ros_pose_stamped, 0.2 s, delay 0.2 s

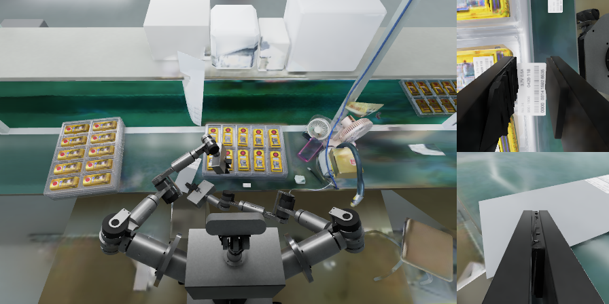R 405 235 20, 58 71 -40, 77 -64 0, 0. L 461 13 111, -3 -32 -95, -100 9 0, 22. Camera -180 31 1315, 53 -2 -85, -2 -100 1
right_pose: {position: {x: 0.4053, y: 0.2348, z: 0.0199}, orientation: {x: -0.758, y: -0.354, z: -0.495, w: 0.234}}
right_gripper: {position: 0.0000}
left_pose: {position: {x: 0.4609, y: 0.0130, z: 0.1112}, orientation: {x: 0.667, y: -0.727, z: 0.109, w: 0.122}}
left_gripper: {position: 0.0224}

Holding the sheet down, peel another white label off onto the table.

right_pose: {position: {x: 0.4051, y: 0.2347, z: 0.0199}, orientation: {x: -0.759, y: -0.354, z: -0.495, w: 0.234}}
left_pose: {position: {x: 0.4114, y: -0.0613, z: 0.1077}, orientation: {x: 0.681, y: -0.712, z: 0.115, w: 0.125}}
left_gripper: {position: 0.0212}
